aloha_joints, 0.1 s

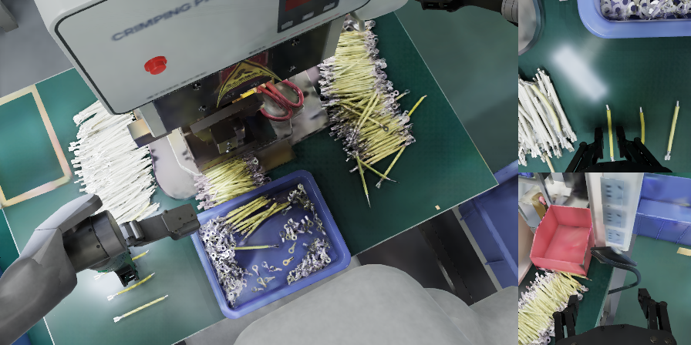R joints -2 32 31 -96 -2 40 63, 474 -431 144, 77 32 -56, 38 -93 0, 72. L joints -100 47 131 -117 -47 52 -28, 307 196 12, 0 0 -100, -100 1 0, 17. Camera 129 47 1061, 20 -10 -98, -45 -90 0
[-1.745, 0.819, 2.294, -2.034, -0.817, 0.905, -0.481, 0.23, -0.040, 0.557, 0.550, -1.670, -0.040, 0.704, 1.095, 1.00]

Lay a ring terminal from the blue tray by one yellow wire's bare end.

[-1.767, 0.827, 2.289, -2.052, -0.820, 0.917, -0.498, 0.25, -0.040, 0.557, 0.550, -1.670, -0.040, 0.704, 1.095, 1.00]
